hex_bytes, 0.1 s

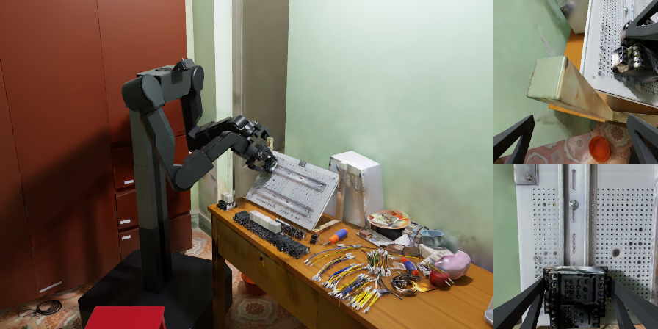R 100 699 1913, 78 60 20, -50 78 -39, 68. L 86 669 2044, 73 62 -29, -61 39 -69, 99. Camera 874, 0 34 94, 100 0 0

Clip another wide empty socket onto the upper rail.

7F480380D80080080072D800800800800800800036
